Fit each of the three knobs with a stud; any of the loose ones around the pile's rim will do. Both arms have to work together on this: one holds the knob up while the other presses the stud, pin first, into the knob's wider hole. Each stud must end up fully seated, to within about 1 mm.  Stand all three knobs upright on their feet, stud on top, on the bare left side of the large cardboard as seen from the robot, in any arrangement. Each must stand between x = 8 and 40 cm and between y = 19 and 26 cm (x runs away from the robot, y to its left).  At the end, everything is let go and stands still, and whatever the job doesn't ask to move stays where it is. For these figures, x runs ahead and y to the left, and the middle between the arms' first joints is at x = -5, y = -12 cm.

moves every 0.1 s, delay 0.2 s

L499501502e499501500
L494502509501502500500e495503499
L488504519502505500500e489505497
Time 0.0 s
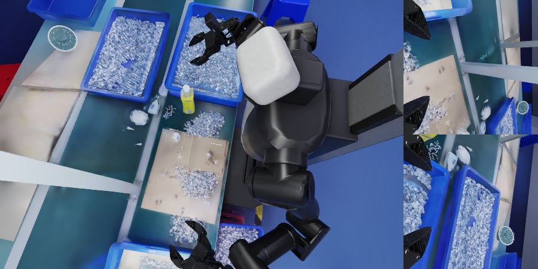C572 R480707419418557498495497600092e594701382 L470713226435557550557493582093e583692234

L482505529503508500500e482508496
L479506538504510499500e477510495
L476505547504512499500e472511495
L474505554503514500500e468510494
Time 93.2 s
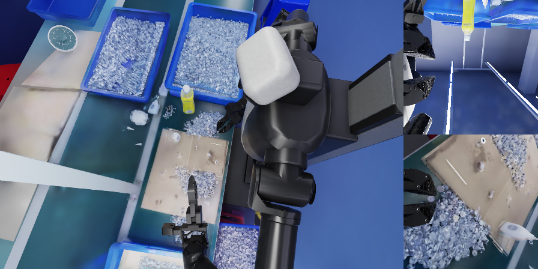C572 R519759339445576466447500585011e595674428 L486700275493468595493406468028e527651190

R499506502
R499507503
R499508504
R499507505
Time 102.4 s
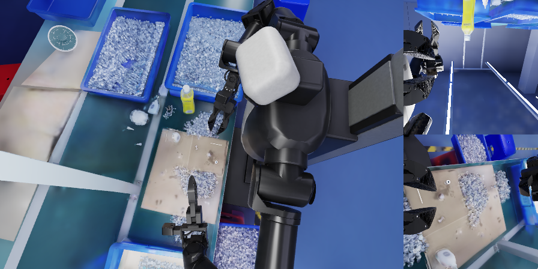C572 R512726326470575440413504549027e570673434 L486700275493468595493406468028e527651190

R509530512510502495500
R508528510509502496500
R509530512510502496500
R510527510509501495500e490508492
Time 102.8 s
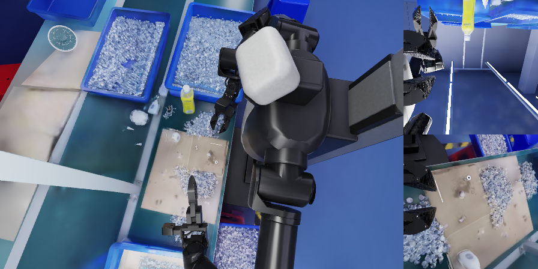C572 R515738332473584453415502552027e568679429 L486700275493468595493406468028e527651190

R506516505505501497500e488500499
R502514507505501498500
R504515507505501498500
R504514505504501498500
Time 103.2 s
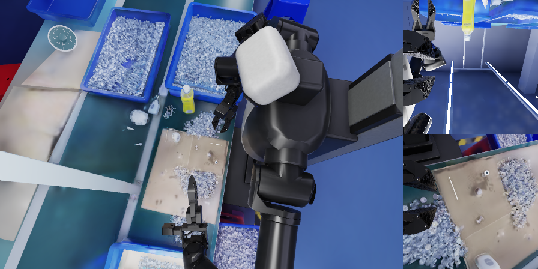C572 R518747336477590463416501554027e565682427 L486700275493468595493406468028e527651190

R505512504504500498500e490498501
R504509503503500498500e487495503
R501508504503500499500
R501506504
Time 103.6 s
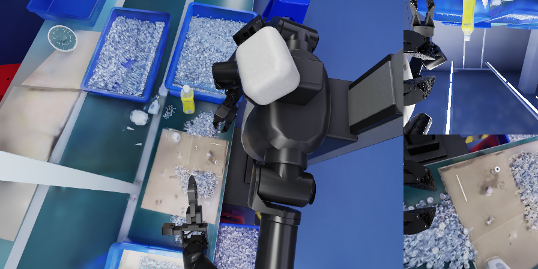C572 R520751338479592467417500555027e563683426 L486700275493468595493406468028e527651190

R503505502502500499500e491495503
R502506503e489494503
R500506503502500499500
R501505503
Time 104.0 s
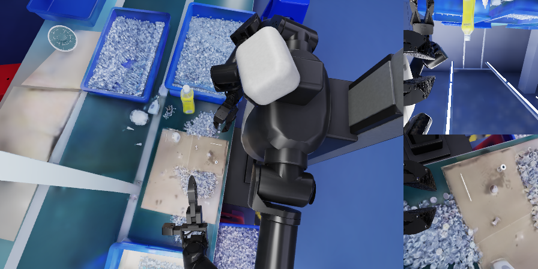C572 R520754339480593470417500556027e561682426 L486700275493468595493406468028e527651190

R501502500
Re494497502
Re494497502
hold
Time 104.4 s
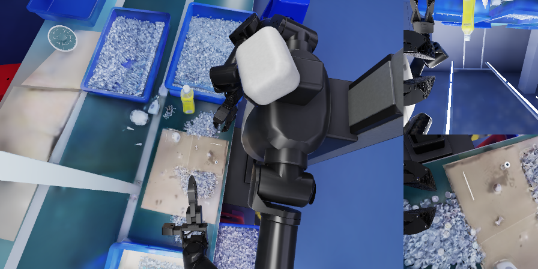C572 R520755339480594471417500556027e559681426 L486700275493468595493406468028e527651190

hold
hold
R500506500501500500483
R499511500501500500483
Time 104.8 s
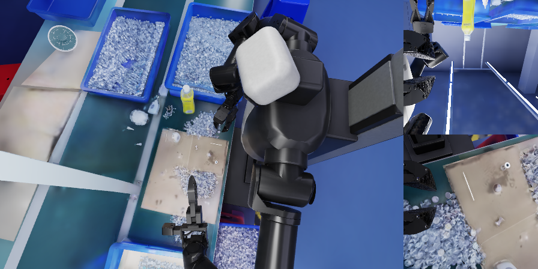C572 R520755339480594471417500556027e559680427 L486700275493468595493406468028e527651190

R501508499500500500487
R502506499500500500495
R502507500e494494504
R502506499e492493504
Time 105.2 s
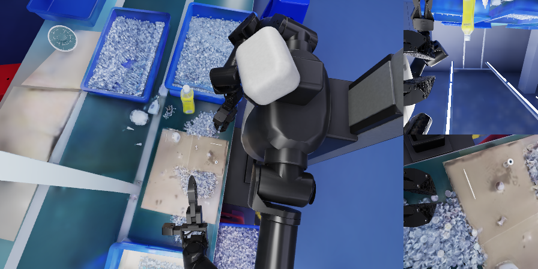C572 R520758340479594472417498556011e558680427 L486700275493468595493406468028e527651190

R500505502
R500505501
R499505501
R499506502
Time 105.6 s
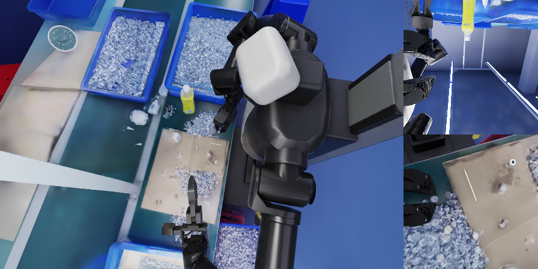C572 R521760339480594471417499556010e557679427 L486700275493468595493406468028e527651190

R498508503
R498508504
R497506506
R497504506
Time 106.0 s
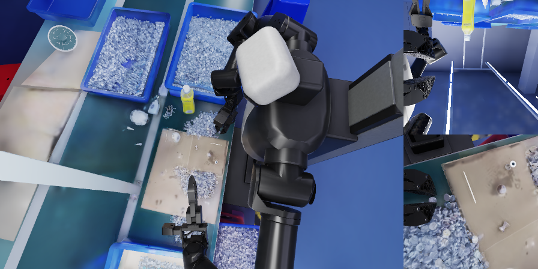C572 R521761338481593470417500555010e557679427 L486700275493468595493406468028e527651190

R497504507502501501491
R496504507502501501491
R497504506502500500495
R499504505
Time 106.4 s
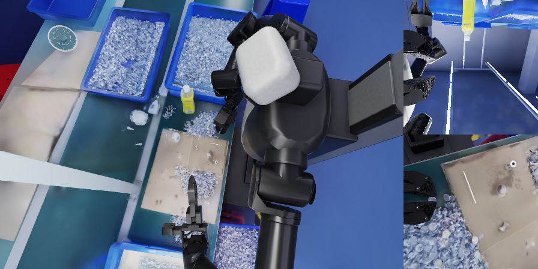C572 R521762338480593471417500556002e557679427 L486700275493468595493406468028e527651190

R499504505
R499504505
R499503505
R499503505
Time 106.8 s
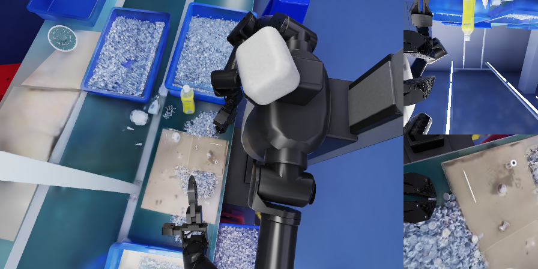C572 R521762338480594471417500555002e557679427 L486700275493468595493406468028e527651190

R499504505
R499504505
R499503505
R499503505
R499504505
R499504505
R499503505
R499503505
R499504505
R499504505
R499503505
R499493505
R498482505
R495472497497500502499
R492468491495499503499
R491468487492498504499
R487468481489497505499
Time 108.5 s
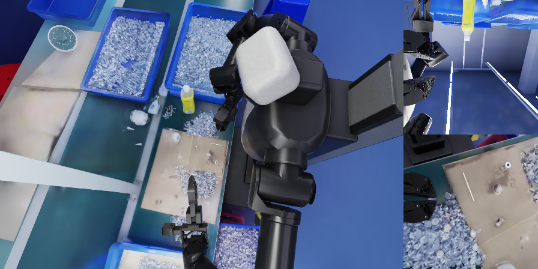C572 R520753338480593469417501555002e556677429 L486700275493468595493406468028e527651190

R486472477487496506499
R483475473485496508499
R486478472484496507499
R489480471484495506499
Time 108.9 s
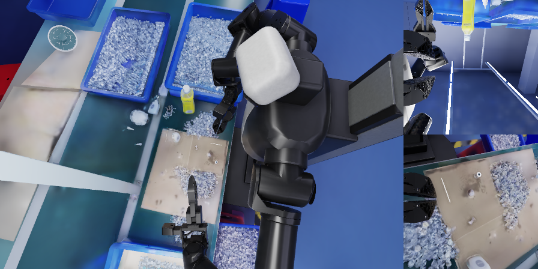C572 R513741328474583451414503551002e558673433 L486700275493468595493406468028e527651190

R488481471484495506499
R488482473484496506499
R487482473484496506499
R488483472484495506499
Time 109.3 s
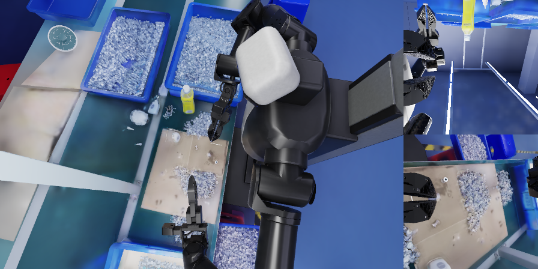C572 R507731316470565430410505544002e561671435 L486700275493468595493406468028e527651190

R487483472484495506499
R487483472484496506499
R486482471484496506499
R487482470483496506499e500525480
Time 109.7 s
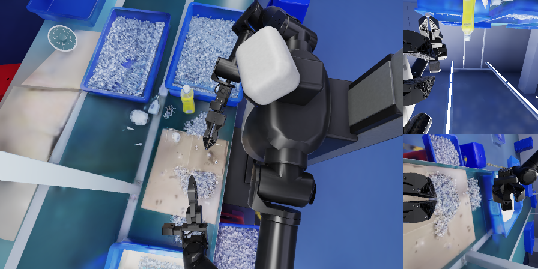C572 R500722304469543415407505536002e562675432 L486700275493468595493406468028e527651190

R485482471483496506499e499527476
R484482472483496506499
R483481472484496506499
R484482471484496506499
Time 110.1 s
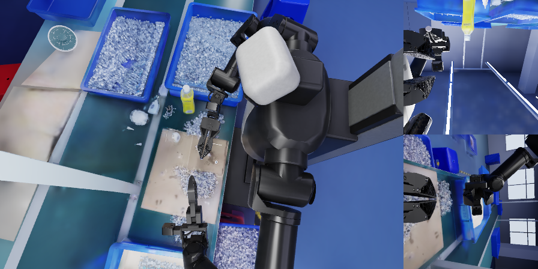C572 R495714292473517405404504528002e560684423 L486700275493468595493406468028e527651190

R483481471484496507499
R483482471484496506499
R489490483491498503499e496516471
R495499495e502507488
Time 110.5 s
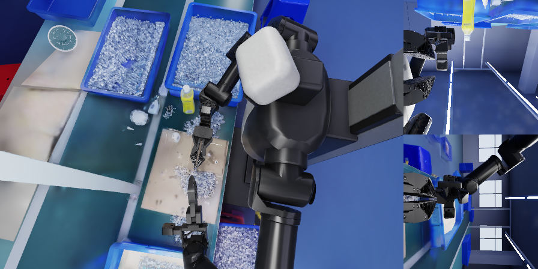C572 R489705280479492403402500521002e556692412 L486700275493468595493406468028e527651190

R498500501
hold
hold
hold
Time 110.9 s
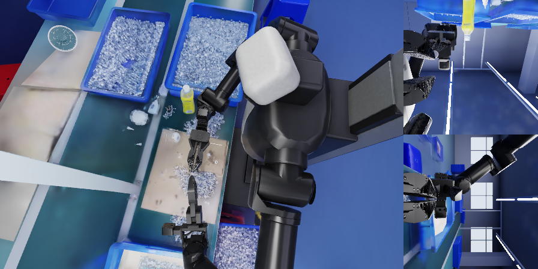C572 R487705279479490403402500521002e555695406 L486700275493468595493406468028e527651190

L500502500499500501500
L500504500
L500506499498500500500
L500506500498500500500
L500505500498500500500
L500504500
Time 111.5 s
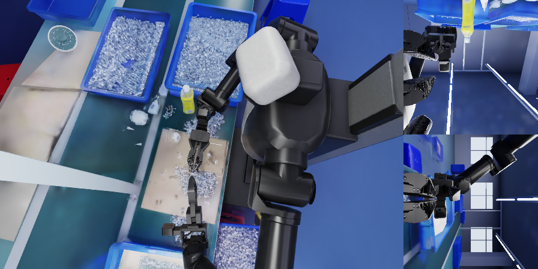C572 R487705279479490403402500521002e555695406 L486702274493470595494405470028e527651190

L500503500498500500500
L500503500
L500503500499500501500
L500504500
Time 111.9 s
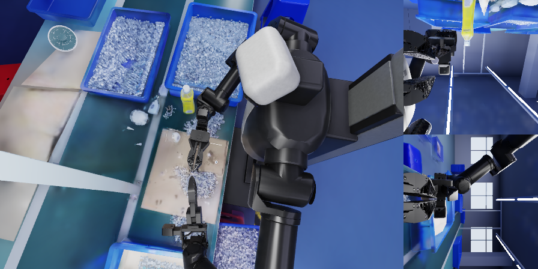C572 R487705279479490403402500521002e555695406 L486703274493472596494404472028e527651190

L500504500498500500500
L500504500
L500504500498500500500
L500504500
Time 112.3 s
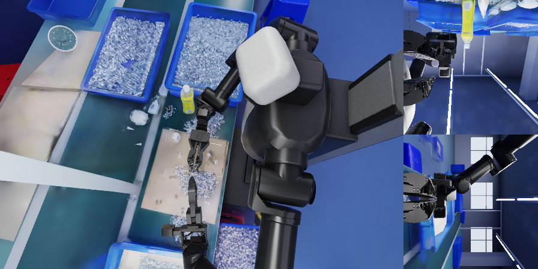C572 R487705279479490403402500521002e555695406 L486705274494474596494404474028e527651190

L500504500499500501500
L500503500
hold
hold
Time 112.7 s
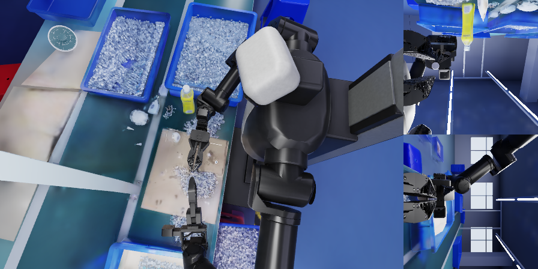C572 R487705279479490403402500521002e555695406 L486706274494476597495403476028e527651190

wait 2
L500500502
L500500504
L500499505
L500498505
L500498504
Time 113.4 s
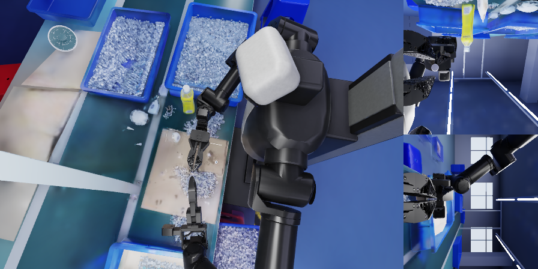C572 R487704279479490403402500521002e555695406 L487706275494476597495403476028e527651190

L500498504
L500498504
L500498504
L500498504
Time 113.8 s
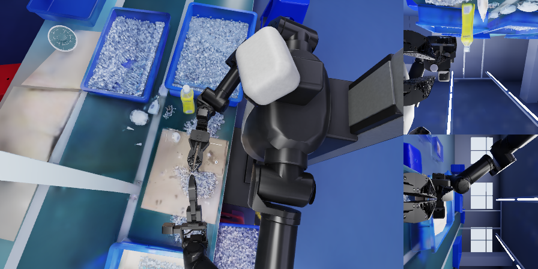C572 R487704279479490403402500521002e555695406 L487706277494476597495403476028e527651190

L500498504
L501498504
L501498504
L501499504
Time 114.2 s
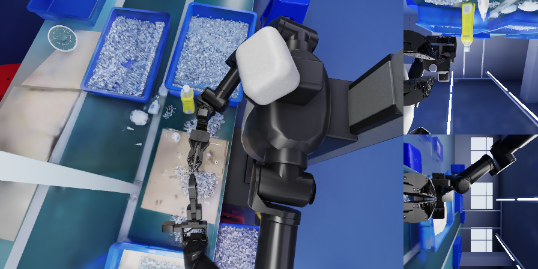C572 R487704279479490403402500521002e555695406 L487706278494476597495403476028e527651190

L500499502
hold
L500499500500500499472
L500499500500500499472
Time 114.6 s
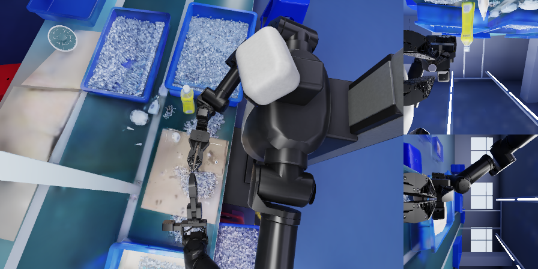C572 R487704279479490403402500521002e555695406 L487706279494476597496403476028e527651190

L500499500500500500481
L500499500500500500488
L500500500500500500488
L500500500500500500488
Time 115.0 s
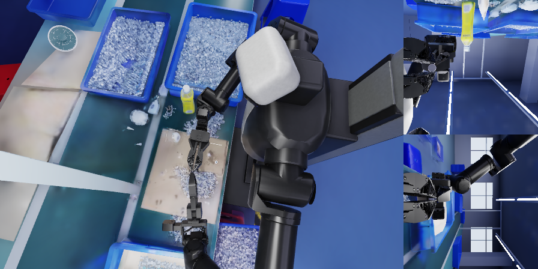C572 R487704279479490403402500521002e555695406 L487705279494476597495403476013e527651190

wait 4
R500501500500500500526
R500501500500500500526
R500501500500500500521
R501500499500500500508
hold
hold
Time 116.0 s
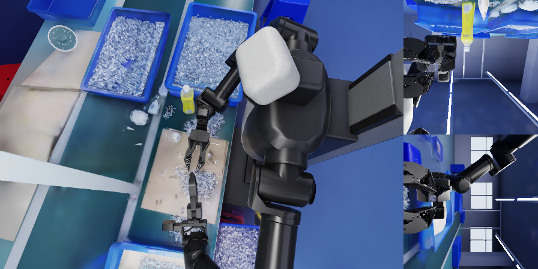C572 R487704279479490403402500521027e555695406 L487705279494476597495403476013e527651190

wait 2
R502502506501500500500
R504503512503499500500
R507508516507498500500
R508510516510497501500
